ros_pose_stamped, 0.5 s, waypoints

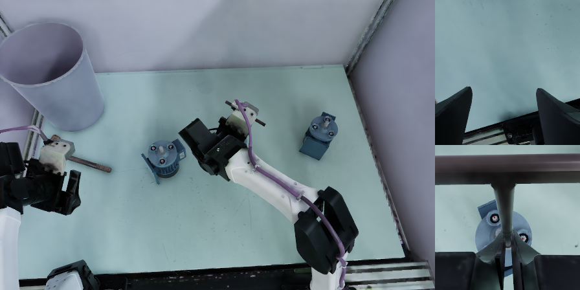R 401 -72 171, 80 -42 -42, -51 -86 -10, 7. L 199 355 175, 48 -12 -87, -25 -97 0, 70. Camera -41 -21 926, 47 0 -88, 4 -100 2
right_pose: {position: {x: 0.4010, y: -0.0717, z: 0.1713}, orientation: {x: 0.807, y: -0.249, z: 0.527, w: 0.101}}
right_gripper: {position: 0.0069}
left_pose: {position: {x: 0.1988, y: 0.3548, z: 0.1752}, orientation: {x: 0.960, y: -0.120, z: 0.252, w: 0.033}}
left_gripper: {position: 0.0696}

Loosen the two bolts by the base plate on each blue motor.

right_pose: {position: {x: 0.3984, y: -0.0878, z: 0.1669}, orientation: {x: 0.791, y: -0.235, z: 0.543, w: 0.158}}
right_gripper: {position: 0.0000}
left_pose: {position: {x: 0.1992, y: 0.3546, z: 0.1754}, orientation: {x: 0.960, y: -0.118, z: 0.251, w: 0.033}}
left_gripper: {position: 0.0703}
